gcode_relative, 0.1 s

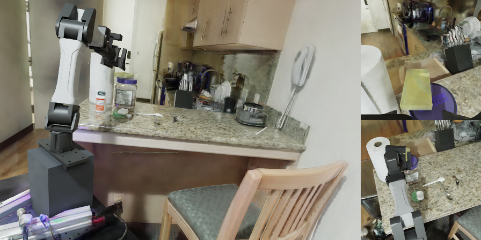R 455 336 226, 89 35 -29, 36 -93 -1, 74. Camera -302 -637 351, 79 54 -29, 60 -79 15

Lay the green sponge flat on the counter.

G91 G1 X1.2 Y1.5 Z-0.2 A-0.1 B-0.2 C0.1 S74.0
